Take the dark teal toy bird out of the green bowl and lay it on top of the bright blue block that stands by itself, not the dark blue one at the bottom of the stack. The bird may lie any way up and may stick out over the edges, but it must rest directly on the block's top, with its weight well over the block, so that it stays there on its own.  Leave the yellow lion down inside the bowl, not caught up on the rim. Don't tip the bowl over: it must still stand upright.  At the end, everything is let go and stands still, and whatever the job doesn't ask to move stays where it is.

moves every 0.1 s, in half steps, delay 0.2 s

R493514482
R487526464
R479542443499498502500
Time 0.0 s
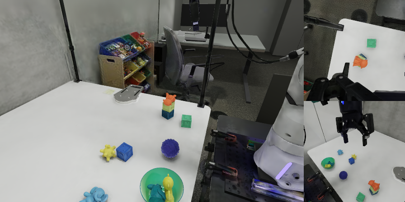C530 R544526435524595522485526404087e621458344

R471552426
R472552424499500508500
R474552421498500510500
R476552420497500512500
R476552415497500512500
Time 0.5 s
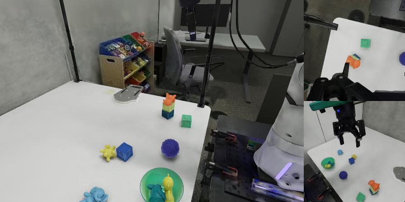C530 R540535424525594521487525404087e622458343

R481540433498500510500
R481540433498500510500
R479544429498500510500
R476550421496500509500
R480540437496500509500
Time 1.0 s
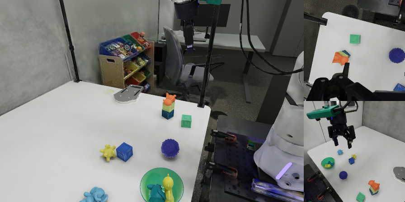C530 R536543414522595520488523403087e624459342

R481540435498500510500
R478542431498500510500
R476548421495500511500
R481538435496500509500
R481540435496500509500
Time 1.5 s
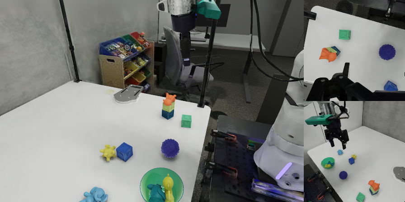C530 R531552401519596519490521403087e625459341

R480542432496500509500
R476550421495500511500
R482538437496502509500
R481540435496500509500
R477544433496500509500
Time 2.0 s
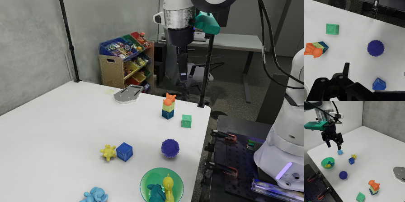C530 R528560390516597517491519402087e626459341

R473552423496500509500
R479542438497502507500
R478544436495502507500
R474548434495502507500
R469556425495500507500
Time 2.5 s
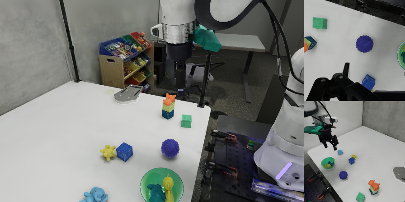C530 R524567379512598517492518402087e625459341

R475546439496500505500
R475550437496500505500
R474552436493502506500
R471560426493502506500
R478548440494502504500
